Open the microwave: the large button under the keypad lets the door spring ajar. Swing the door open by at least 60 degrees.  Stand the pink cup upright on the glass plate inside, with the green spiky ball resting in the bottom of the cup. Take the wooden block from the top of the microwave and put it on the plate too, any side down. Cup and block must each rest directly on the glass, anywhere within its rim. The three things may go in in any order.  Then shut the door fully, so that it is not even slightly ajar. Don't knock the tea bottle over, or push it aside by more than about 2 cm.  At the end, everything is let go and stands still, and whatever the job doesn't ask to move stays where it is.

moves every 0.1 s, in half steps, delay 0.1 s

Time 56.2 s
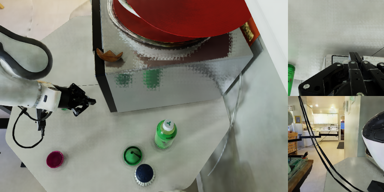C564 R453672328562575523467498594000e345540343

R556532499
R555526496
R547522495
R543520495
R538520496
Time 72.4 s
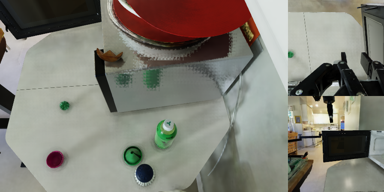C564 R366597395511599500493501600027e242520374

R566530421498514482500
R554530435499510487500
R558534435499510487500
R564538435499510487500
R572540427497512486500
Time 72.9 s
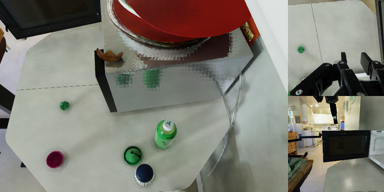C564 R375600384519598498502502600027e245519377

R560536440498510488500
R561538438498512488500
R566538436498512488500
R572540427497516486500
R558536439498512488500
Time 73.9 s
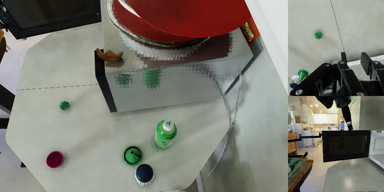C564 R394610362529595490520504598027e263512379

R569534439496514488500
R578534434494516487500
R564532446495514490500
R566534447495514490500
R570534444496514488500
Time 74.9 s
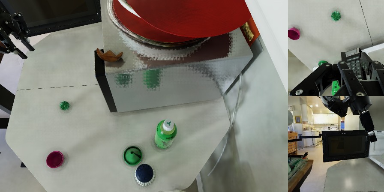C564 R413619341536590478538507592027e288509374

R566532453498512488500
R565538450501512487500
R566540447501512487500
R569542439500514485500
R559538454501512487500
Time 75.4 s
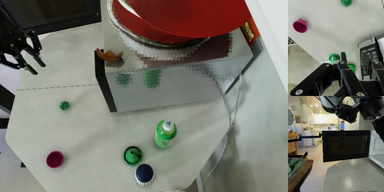C564 R422624329538587469548510587027e300510366

R559544454503512488500
R557548454503512486500
R557552443501514486500
R544546453502512490500
R538554448501512492500
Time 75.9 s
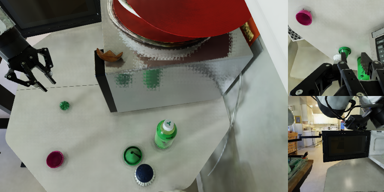C564 R429631317542583462557509582027e310513355

R534558447499514491500
R532562440495516490500
R526554456498512493500
R521560457498512493500
R516564453497514492500
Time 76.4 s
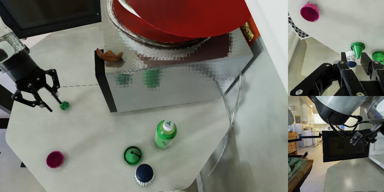C564 R433638305542579455565509575027e318518346

R511570444495516491500
R509562461498512495500
R505566461498512495500
R499570459498512495500
R494576450496514494500
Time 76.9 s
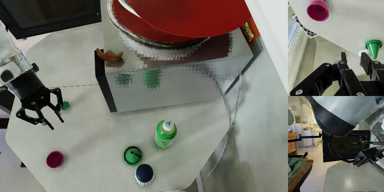C564 R432647293540574446573510568027e324523340

R494566465499510497500
R492568467499510497500
R492564471499508497500
R489562472497508497500
R490560477499506497500
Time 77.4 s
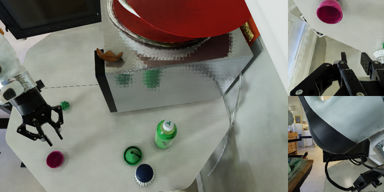C564 R430655282538570439579510561027e328528336

R491556484501506498500
R493550491
R493544497502502501500
R494540500
R493536502502502501500
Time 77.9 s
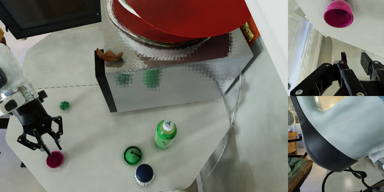C564 R428660277536567436582510557027e331532333

R494536504
R493536506
R493538506504500501500
R494534509
R495530513
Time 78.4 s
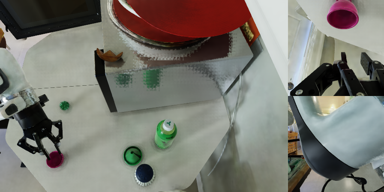C564 R428662274536566434583510555027e332533332

R495528517
R495524517
R495524517505498504500
R495524517505498504500
R495522517
R497518514
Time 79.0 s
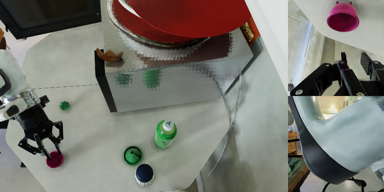C564 R428665275535567434583510555027e332534331

R496510509
R499502504
hold
hold
hold
R499496502
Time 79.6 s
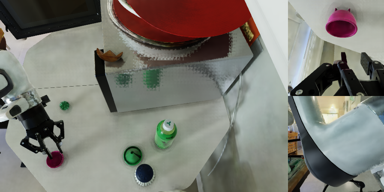C564 R427666276535567435583510555027e333535331

R499496502
R497496501
R497496501
R498496499
R498496499
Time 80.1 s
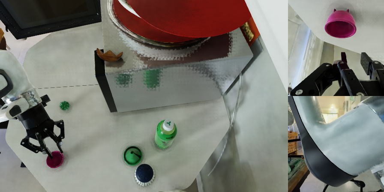C564 R428666276535568436583510555027e333535331

hold
hold
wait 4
R497524503
R497542503
R497550503
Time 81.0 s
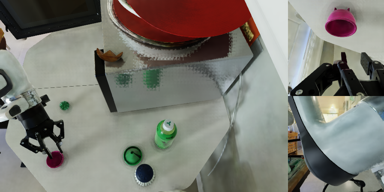C564 R427666276535568436582510556027e333535331

R501556503
R506554500
R512546496496500494500
R516540493496500494500
R519534490494500493500
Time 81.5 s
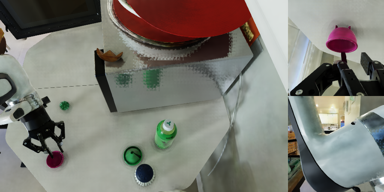C564 R425674278534570438582511556027e335538330

R519528490494502493500
R519526490494502493500
R519526490494502493500
R519526490493500495500
R519520490493500495500
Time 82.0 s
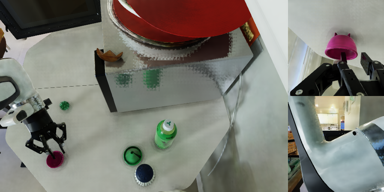C564 R425678278534570438582510556027e336540328

R519516490494500493500
R519512490494500493500
R518510492494502493500
R518508492494502493500
R518508492494502493500
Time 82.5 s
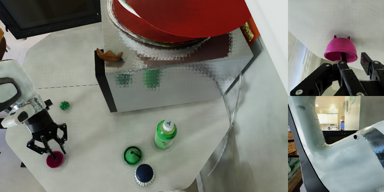C564 R425679278534570437582510556027e337541328

R516510493495500496500
R510508495
R505506498498500499472
R503500499498500499472
R500498500500500500475
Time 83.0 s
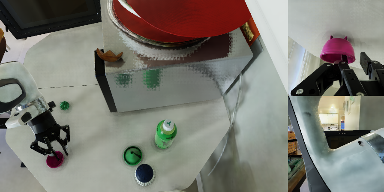C564 R427680277535568436582510556015e339543328

R499496502500500500485
R497496501500500500491
R497496501500500500492
R497496501500500500492
R497496501
R497496501
R497496501
R497496501
R497496501
R497496501
R497496501
R497498501
R497498503
R497500503
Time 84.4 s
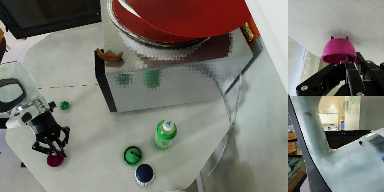C564 R427680277536568435582510556008e339543328

R497500503
R497500503
hold
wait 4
R499470502
R498440506
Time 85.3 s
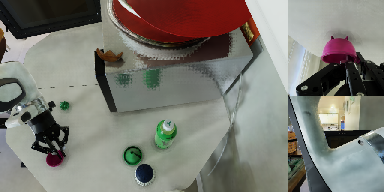C564 R427680277536568435582510556008e337541329

R480412535500488500492
R458396567502478501492
R452408589503472503492
R453422598503472503492
R460436596503474503492
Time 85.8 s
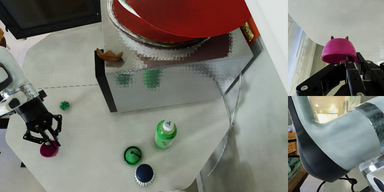C564 R424665287543567439576510565008e331531335

R471458573504480501492
R484470573504482501492
R495476578504480501492
R505480590504478501492
R509482575504482500492
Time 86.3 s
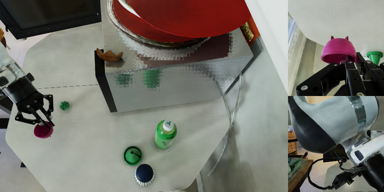C564 R421659301550567445567511574008e325523342

R512482578504482500492
R515482581504480500492
R516482590504478500492
R514484574503482499492
R515482577503482499492
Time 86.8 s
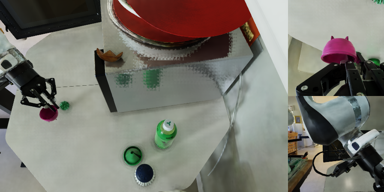C564 R424657316556567452558510581008e323521347

R515482581503482499492
R518480591504478500492
R516482573504482501492
R517480576504482501492
R518480580504480501492
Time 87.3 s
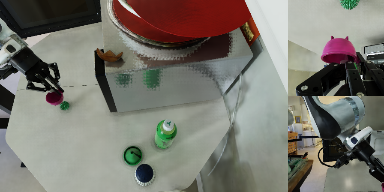C564 R426654330561567458549510587008e322519351

R520480592502478501492
R516484575502482501492
R517482578502480501492
R516482579501478503492
R519480589501476503492
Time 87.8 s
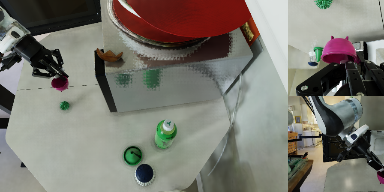C564 R428652345566567465540509591008e322518355

R516482573501480503492
R517482578501480503492
R517482582501478503492
R520480592501476503492
R520482575501480503492
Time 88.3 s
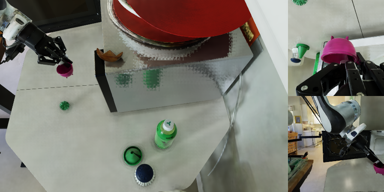C564 R430650360569567473529509595008e321517358

R523480578501480503492
R525480583501478503492
R527478595501476503492
R527480577503480503492
R530482581503480503492
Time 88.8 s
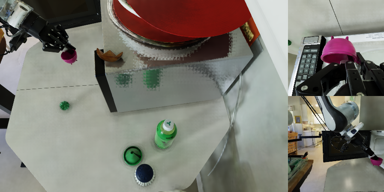C564 R432648374572566481517509598007e321517361

R536484583503478503492
R540486595503476503492
R536492579503480503492
R546502580504480506492
R556512582504478506492
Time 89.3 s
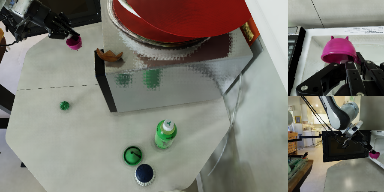C564 R435644388575565489506510599007e323518362

R568516589504474506492
R561518574504480506492
R567526570506478507492
R570530562506478507492
R572530558504478506492
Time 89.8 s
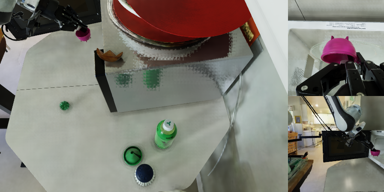C564 R442646399575566497495510599007e330522362

R569530553504480506492
R561528546504482506492
R556524539505484504492
R550520532503486503492
R544518526503488503492
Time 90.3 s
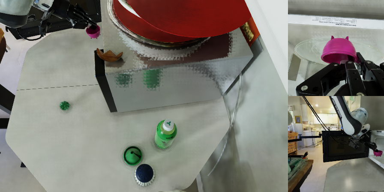C564 R450649405575567503487509599007e337528360

R540516524503488503492
R536516523503488503492
R537516521503488503492
R535516520503490503492
R532514517503492503492
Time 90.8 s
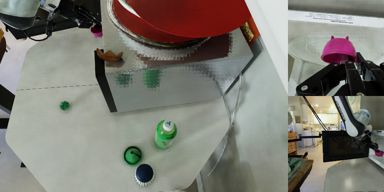C564 R453650408574567506484509598007e340531359

R526514515503492503492
R522512511501492503492
R519510507501494503492
R519508507501494503492
R519508507501494503492
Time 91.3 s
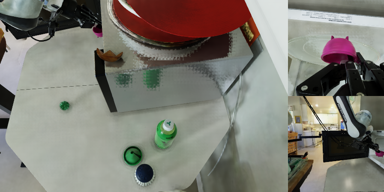C564 R455651409574567507483509598007e342532359

R517508507501496503492
R512508503
R506506502
hold
hold
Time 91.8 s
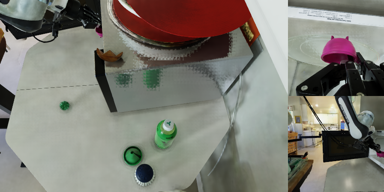C564 R457652410573567509480508598007e344534359

R498496499
R496496499
R497496497
R497496497
R497496497
R497496497
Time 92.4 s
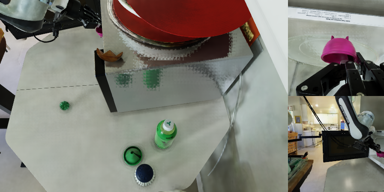C564 R457652410573568509481508598007e344535359

R497496497
R497496497
R497496497
R497496497
R496498499
R494500498
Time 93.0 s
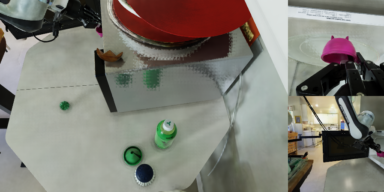C564 R457652410573567509481508598007e344534359

R494502498
R496502499
hold
hold
hold
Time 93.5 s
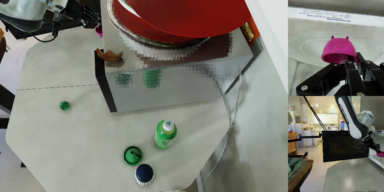C564 R457652410573568509481508598007e344534359

hold
R523504507
R548508515501502498492
R577512524501502496492
R596520534502502494492
R599530537502502494492
R581534530
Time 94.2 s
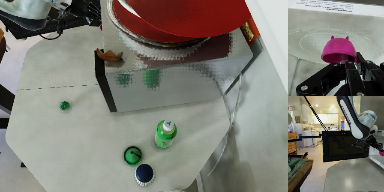C564 R465650412574566508482508598007e347538360

R572544524
R564544517
R559544513
R556542511501504498492
R548538510
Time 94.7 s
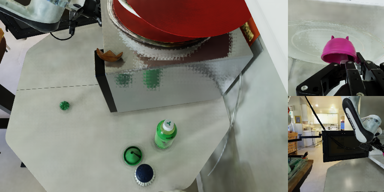C564 R473655415575566508483508598007e353545361

R541536510
R538534508
R535534505
R531532504
R527528502
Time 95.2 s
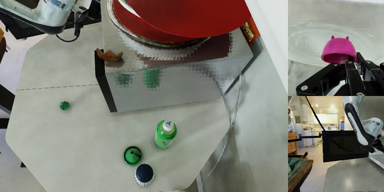C564 R476658416575566508483507598007e355549361

R523524502
R521522502
R518520503
R516518502
R512514503
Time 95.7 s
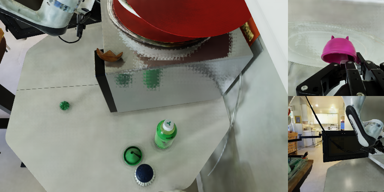C564 R478660416575566507484508598007e357552362

R508506497501500498522
R506500491501500498522
R499500491500500500521
R498500493500498500513
R496496494
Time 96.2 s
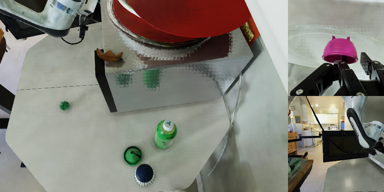C564 R480661416575565507485508599029e358554362

R495496496
R495496496
R495496496
R494496498
R494496498
R494496498
R494496500
R493496502
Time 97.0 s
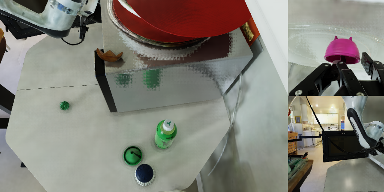C564 R480661415576565506484509598030e358554362

R492496503
R494496504
R495496502
R496496500
R496496499
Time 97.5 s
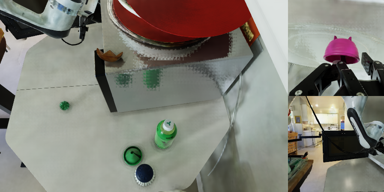C564 R480661415575565508483508598030e358554361

R496498499
R496498499
hold
hold
hold
